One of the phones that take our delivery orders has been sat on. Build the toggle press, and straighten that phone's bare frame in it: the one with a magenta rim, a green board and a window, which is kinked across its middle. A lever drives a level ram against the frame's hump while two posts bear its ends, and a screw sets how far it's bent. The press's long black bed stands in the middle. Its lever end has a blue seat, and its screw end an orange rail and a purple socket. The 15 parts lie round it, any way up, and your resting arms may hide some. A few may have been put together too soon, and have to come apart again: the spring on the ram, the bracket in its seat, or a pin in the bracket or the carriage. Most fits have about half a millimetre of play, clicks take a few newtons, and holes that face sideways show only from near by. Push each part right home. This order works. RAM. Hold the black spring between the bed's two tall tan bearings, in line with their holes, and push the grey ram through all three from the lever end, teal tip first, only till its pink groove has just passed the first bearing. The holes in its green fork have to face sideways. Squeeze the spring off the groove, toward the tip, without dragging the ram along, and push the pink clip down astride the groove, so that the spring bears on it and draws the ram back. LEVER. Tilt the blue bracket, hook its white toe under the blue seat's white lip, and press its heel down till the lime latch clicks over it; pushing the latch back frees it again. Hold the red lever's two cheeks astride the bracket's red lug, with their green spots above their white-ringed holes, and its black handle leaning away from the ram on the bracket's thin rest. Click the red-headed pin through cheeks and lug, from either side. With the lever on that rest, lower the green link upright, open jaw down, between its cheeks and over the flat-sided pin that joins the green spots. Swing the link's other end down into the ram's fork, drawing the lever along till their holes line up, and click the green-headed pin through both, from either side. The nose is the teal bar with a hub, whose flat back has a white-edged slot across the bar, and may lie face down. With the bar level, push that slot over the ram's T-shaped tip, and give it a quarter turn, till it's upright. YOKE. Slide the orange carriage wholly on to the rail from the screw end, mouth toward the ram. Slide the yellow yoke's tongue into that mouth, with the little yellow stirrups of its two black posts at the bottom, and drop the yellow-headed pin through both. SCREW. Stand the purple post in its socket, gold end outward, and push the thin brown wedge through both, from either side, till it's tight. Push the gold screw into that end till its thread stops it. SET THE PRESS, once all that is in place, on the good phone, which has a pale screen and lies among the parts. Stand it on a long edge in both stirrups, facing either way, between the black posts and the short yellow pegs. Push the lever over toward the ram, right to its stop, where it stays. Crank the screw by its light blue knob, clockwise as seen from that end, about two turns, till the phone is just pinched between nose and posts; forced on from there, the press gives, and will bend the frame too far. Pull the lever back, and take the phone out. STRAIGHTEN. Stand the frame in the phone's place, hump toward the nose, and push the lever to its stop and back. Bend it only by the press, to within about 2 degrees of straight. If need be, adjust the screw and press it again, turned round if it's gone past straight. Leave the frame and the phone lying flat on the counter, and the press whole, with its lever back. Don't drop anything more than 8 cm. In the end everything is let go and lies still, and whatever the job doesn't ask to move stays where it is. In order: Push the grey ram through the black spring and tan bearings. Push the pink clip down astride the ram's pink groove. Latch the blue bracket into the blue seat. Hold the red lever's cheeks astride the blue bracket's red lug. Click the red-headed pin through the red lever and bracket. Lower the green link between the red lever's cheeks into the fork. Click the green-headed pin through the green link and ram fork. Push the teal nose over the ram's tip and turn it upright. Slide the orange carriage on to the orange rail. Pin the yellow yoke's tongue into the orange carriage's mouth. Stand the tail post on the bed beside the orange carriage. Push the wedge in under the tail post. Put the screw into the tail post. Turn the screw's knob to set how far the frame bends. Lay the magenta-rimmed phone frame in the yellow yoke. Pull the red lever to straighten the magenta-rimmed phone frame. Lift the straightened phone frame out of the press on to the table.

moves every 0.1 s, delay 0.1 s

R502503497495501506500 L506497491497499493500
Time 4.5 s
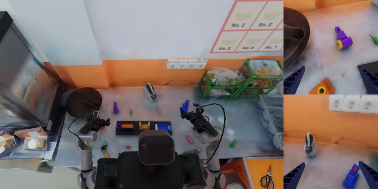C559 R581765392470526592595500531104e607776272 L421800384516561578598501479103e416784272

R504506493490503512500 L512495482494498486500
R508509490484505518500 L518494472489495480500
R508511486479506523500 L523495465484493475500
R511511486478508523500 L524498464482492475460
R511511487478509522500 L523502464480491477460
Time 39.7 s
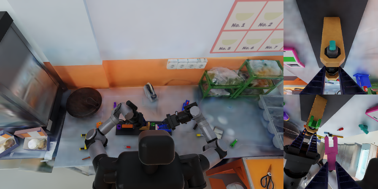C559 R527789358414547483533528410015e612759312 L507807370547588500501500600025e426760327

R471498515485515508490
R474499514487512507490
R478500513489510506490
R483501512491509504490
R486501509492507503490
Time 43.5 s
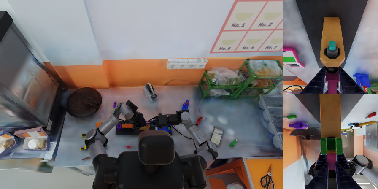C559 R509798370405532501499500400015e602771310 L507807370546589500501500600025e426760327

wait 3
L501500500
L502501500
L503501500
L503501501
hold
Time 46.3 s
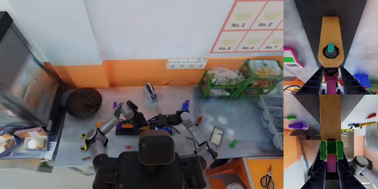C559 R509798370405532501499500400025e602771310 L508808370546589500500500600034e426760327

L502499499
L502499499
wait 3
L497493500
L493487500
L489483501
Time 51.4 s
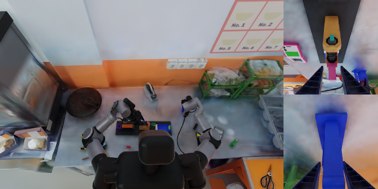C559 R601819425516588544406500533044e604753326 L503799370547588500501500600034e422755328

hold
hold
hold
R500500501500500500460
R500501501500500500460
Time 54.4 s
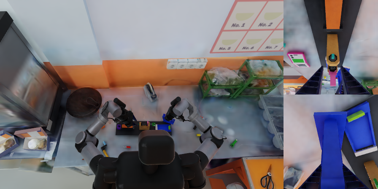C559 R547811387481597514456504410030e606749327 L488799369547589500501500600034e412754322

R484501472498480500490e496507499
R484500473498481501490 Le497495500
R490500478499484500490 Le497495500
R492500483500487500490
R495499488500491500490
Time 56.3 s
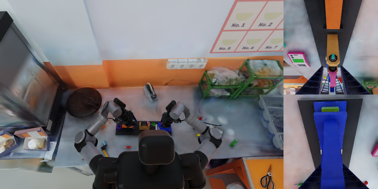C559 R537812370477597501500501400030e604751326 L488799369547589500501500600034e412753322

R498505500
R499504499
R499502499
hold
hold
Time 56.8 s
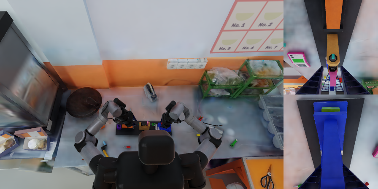C559 R536813370477597501500500400030e604752326 L488799369547589500501500600034e412753322

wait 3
R499502500
R499504501
R499505500
R500505499
R499504499499500501490
R498504499499500502490
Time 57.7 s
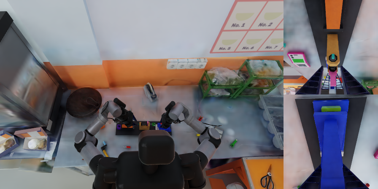C559 R536815370477597500500500400030e604753326 L488799369547588500501500600034e412753322

R497503500499500504490
R497501500500500505490
R499501500500501506490
R500501500500501507490
R502501500500501506490
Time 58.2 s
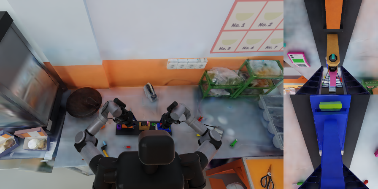C559 R535816370469595500500500400030e605755324 L488799369547588500501500600034e412753322

R502501500500500506490
R502501500499500507490
R502501501499501507490
R501500500500501504490
R500500500
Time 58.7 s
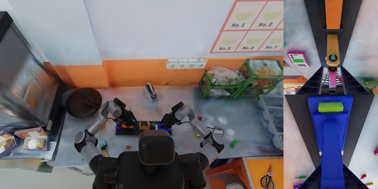C559 R536817370460591500500500400030e608756319 L488799369547588500501500600034e412753322

hold
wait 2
R501500500500500502490
R502501500500500504490
R502501500500500504490
R502501500500500504490
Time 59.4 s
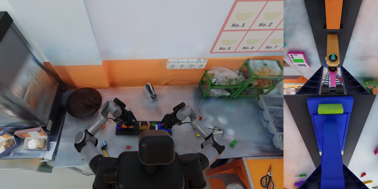C559 R536817370456590500500500400030e609757318 L488799369547588500501500600034e412753322

R502501500500500504490
R502502501499500504490
R502502501499500503490
R502502500500501503490
R502502500
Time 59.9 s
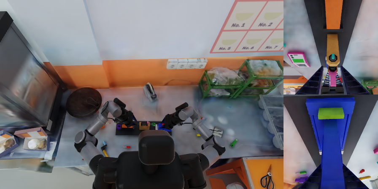C559 R537817370450587500500500400030e610758316 L488799369547588500501500600034e412753322

R502502500
R502502500
R502502500
R502502500
R502502500
R502502500
R502502500
R502502500
R502502500
R502502500500500500514
R502502500500500500509
R502502500500500499507
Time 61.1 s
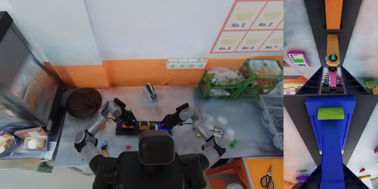C559 R537817370449586500500500400031e611758315 L488799369547588500501500600034e412753322

hold
hold
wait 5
R504493500 L497506489499501507500
R509486500 L493513477497502514500
R514477502 L491519463496505521494
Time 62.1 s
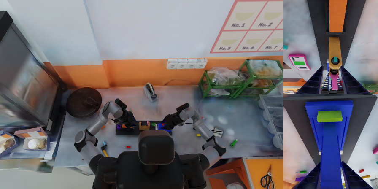C559 R538816369450586500500500400039e612757315 L487801366540591498500502600034e413752323

R517472502 L488523456495506526494
R520471502501499499500 L488525449495507529500
R522472501502498498500 L486527447494507530500e525490522
R528483501505496493490 L489523453494507526500e527490521
R533493502507493488490 L488519462496506523500
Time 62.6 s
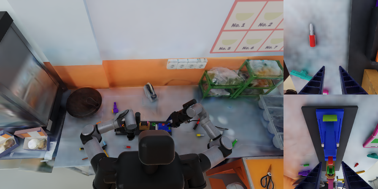C559 R549803369453588500502501400037e617749313 L479813343492599488505513599029e421750330

R540502503509490483494 L492513473497505516500
R546506504510488480500 L495510480498504511500
R552510503512485477500 L497505491499501505500e507486509
R555513505513484475500 L499501498e501480508
R554516505513484475500 L498499503
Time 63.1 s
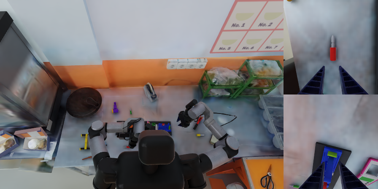C559 R570805371482598509524514404029e621740311 L476819331471594485507518598029e431748335

R551517506513484475500
R549518505513484474500e508500484 Le501485505
R546518505513483474500e507503483 Le502480507
R542518504512483475500 L498499502
R541518505512484475500
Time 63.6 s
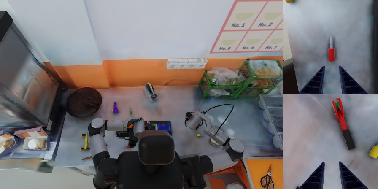C559 R601813375527589537561514422029e626737303 L476819332470594485507518598029e431741337

R533517503510486479500 Le503481505
R525516501507488483500 Le504476507
R518511502506492487500 L498499502
R512510499503495492500
R506505500501497496500
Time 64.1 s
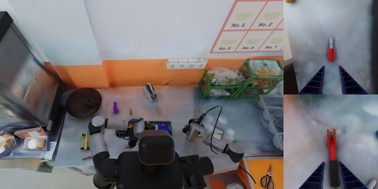C559 R616819378544568558579501439029e627740297 L476819332470594485507517598029e431737338

R502503499 Le503487503
Le503489503
hold
hold
hold
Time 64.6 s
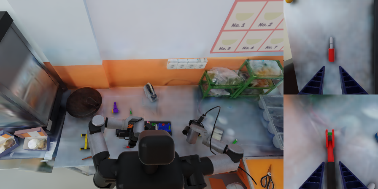C559 R617820378545567559580499440029e627741296 L476819332470594485507518598029e432735339

R501502501 L500502499
R501504502 L499504499
R501505503 L498505499
R501505503501500500500 L498506499e502494502
R501504503 L498506499501501500500e503493502
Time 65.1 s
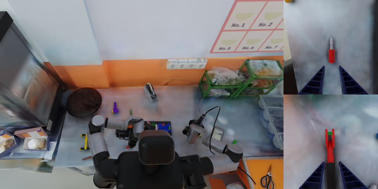C559 R618821379545567559580499440029e627742296 L475820331470594485507518598029e432735339

R501505502 L497505500
R502505503 L498505499
R501505503 L498505499
R501504503501499500500 L498505499
R501503503 L499505499
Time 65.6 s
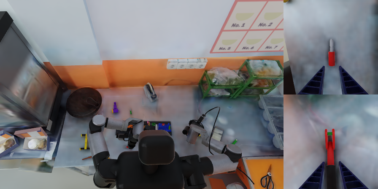C559 R619824380545567559580499440029e626743297 L474822331470594486508517598029e432733339

R502504502 L499505499
R502505503 L499506499
R502504504 L498506499
R502504504 L498506499
R501504504 L499506499e502499501
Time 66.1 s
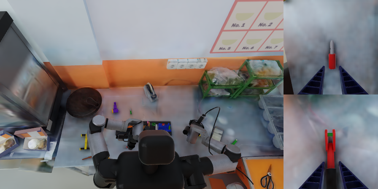C559 R620826381545566560580500441029e626745297 L474825331470594486508517598029e431735339

R501503503 L499505500e503498501
R501502503 L499503501
R502503504 L499504500
R502503504 L499505500
R502503504 L498506499
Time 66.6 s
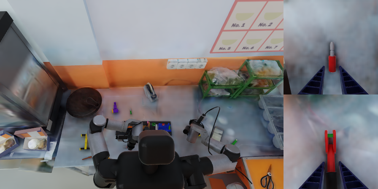C559 R621828383545566560580500441029e625746297 L473827330470594486508517598029e431735339

R500502503 L499504500
R501502503 L499504500
R501503503 L499505500
R501502502 L499504499
hold
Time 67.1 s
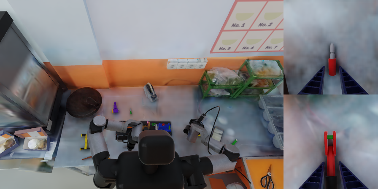C559 R622829384545566560580500440029e625747298 L472829330470594486508517598029e431736339

hold
hold
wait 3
R500500501500500500471 L500500501500500501471
R500500500500500500471 L500500501500500501471
R499500500500500500485 L500500500500500500485
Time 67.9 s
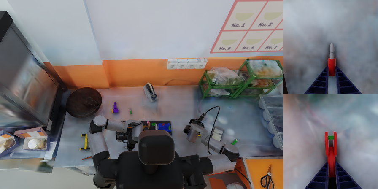C559 R622829384545566560580500441014e625747298 L472829330470594486508517598014e431736339

R500500500500500500486 L500499500500500500487
R500500500500500500486 L500499500500500500487
R500500500500500500486 L500500500500500500487
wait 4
R500493500 L500493500
R500486500 L500487500
R492476502499493499490 L508477506503504498490
R483470502497486498490 L515470510505508496490
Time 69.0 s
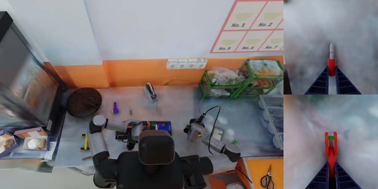C559 R621826384544567560582499442014e626743298 L473826330470594487509516598014e431734339

R469470503495477497490 L532469519509517490490
R460474503493469496490 L544470526513524486490
R458478501493467496490 L550473526514526485490
R460478499493467496490 L550477524514527485490e504497501
R460479497492467496490 L549481521514527485490e501504500
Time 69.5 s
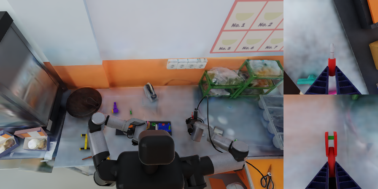C559 R603813384516573567599489489014e629727297 L492811341490599513545492589014e434725340

R462479497492468495490e499477500 L548485517514526485490
R463481496493468496490e498483501 L546489515513525486490
R462480497494468497490 L543493513512524487490
R466481496493468496490 L538497511511521488490
R466483494493468496490 L533500508510519489490e492520496
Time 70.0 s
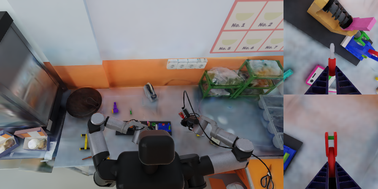C559 R582804381483583553585485551014e628716299 L517804350528590533574458553014e433728340

R467484492493468496490 L529502506509518490490e492523495
R467485491493469496490 L528503505508516490490
R471487492494472496490 L529505506509516491490
R474489491494474497490 L529508505509517491490
R480491493495479498490 L524508504507514492490
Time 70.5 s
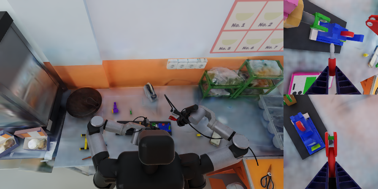C559 R566798375467591524541491591014e625720307 L534805352556576533576437517014e430737338

R483492495496483498490 L518508504505510494490
R485494494496485498490 L513506502504507496490e500514496
R486495493496485498490 L509505502503505497490e499512497
R489496494497488498490 L505502502501502498490
R491497495498490499490 L501501502
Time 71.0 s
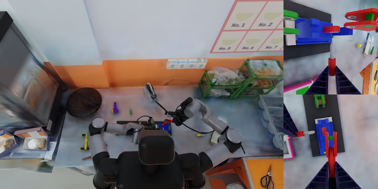C559 R557795371465594506511497599014e620725317 L542807353567568529571430500014e430742337

R494498496498493499490
R496499497498495499490
R497499499e497506503
hold
hold
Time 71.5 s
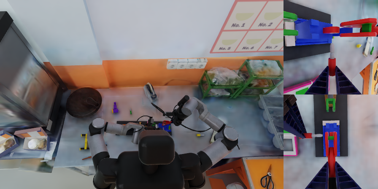C559 R554795369466594500500500600014e618727321 L542808353567568529571430500014e430743337

hold
hold
R500502501501500502490
R499505501501499503490
R498504500
hold
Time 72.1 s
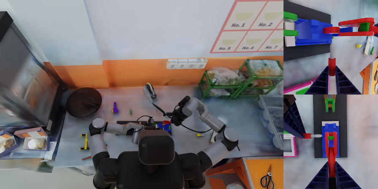C559 R554796370464593500499499600014e618728320 L542808353567568529571430500014e430743337

hold
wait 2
R499501500
R499503500
R500504500
R500504500
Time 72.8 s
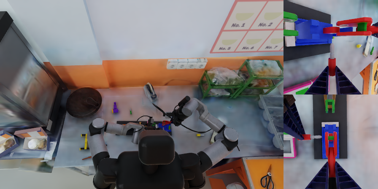C559 R554796370463593501499499600014e618729320 L542808353567568529571430500014e430743337

R501505500
R501506500
R501506499500500501490
R500506499
R501506500
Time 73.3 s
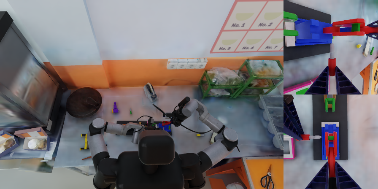C559 R554799370463593500499499600014e618730319 L542808353567568529571430500014e430743337

R501507500
R501507500
R501507500
R500504500
R500502499
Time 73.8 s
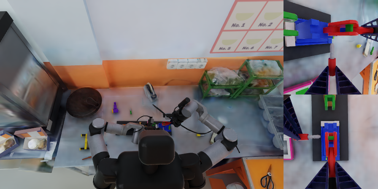C559 R554801370462593501499499600014e618731319 L542808353567568529571430500014e430743337

hold
hold
R501501500
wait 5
L501499502
L501499504
L502498504
L501498504
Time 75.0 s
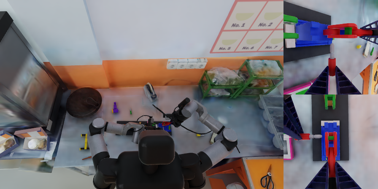C559 R554802370462593500499499600014e618731319 L542808354567568530571430500014e430742337

L501498504
L500499503
hold
hold
hold
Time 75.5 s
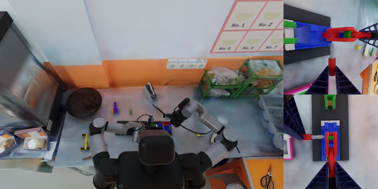C559 R554802370463593500499499600014e618731319 L543807355567568529571430500014e431742337

L500499502
L500500504
L500500504
L500500504
L500499504
L500500504
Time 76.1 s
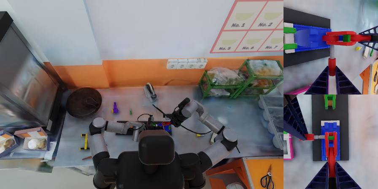C559 R554802370463593500499499600014e618731319 L543807357567568529571430500014e431741337

L500500504
L500500504
L499500505
L499501505
L499501505
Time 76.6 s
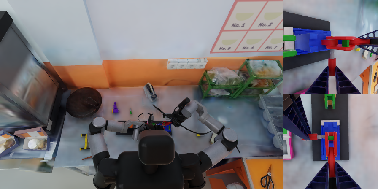C559 R554802370463593501499499600014e618731319 L543807359567568529571429500014e431740338

L499500505
L499501506
L498501508
L499501506
L499501506
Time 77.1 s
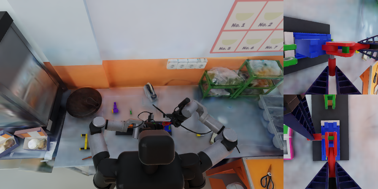C559 R554802370463593500499499600014e618731319 L543807361568568529571429500014e431739338

L499501506
L499501505
L499501505
L499501505
L499501504
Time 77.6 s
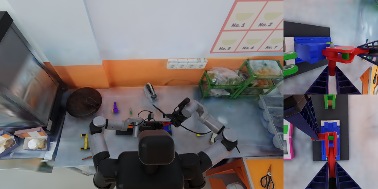C559 R554802370463593501499499600014e618731319 L543807364568568529571429500014e432738338

L499501503
L500500500
hold
hold
hold
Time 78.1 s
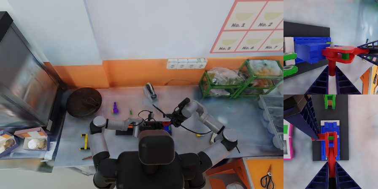C559 R554802370463593501499499600014e618731319 L543807364567568529571430500014e432738338

hold
L501500499
hold
L501499499500501499514
L501499499499501499509
L500500499499500500506
